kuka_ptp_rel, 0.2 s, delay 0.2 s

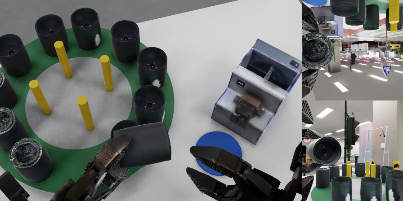R joints 27 -24 -6 -123 -114 42 0, 355 -76 221, 64 77 0, 0 0 -100, 94. L joints 18 18 -7 -122 106 35 7, 393 -2 218, 65 -76 0, 0 0 100, 69. Camera 122 13 838, 49 -9 -87, -17 -98 0

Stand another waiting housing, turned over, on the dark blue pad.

R: PTP_REL {A1 -2.77, A2 1.10, A3 2.34, A4 0.93, A5 0.57, A6 -0.88, A7 -1.75}
R: GRIP(94.6)
L: GRIP(45.8)
